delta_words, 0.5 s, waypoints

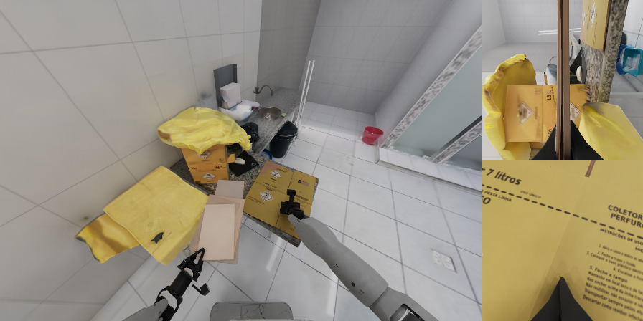R 275 802 443, 9 71 70, 99 0 -12, 0. L -165 703 168, 51 1 86, 0 100 -1, 7. Base. Camera 823, 0 70 72, 100 0 0

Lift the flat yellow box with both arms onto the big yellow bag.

R right 2 near 34 tipleft 1 L left 57 up 4 near 10 ccw 2 close 7 B500500500
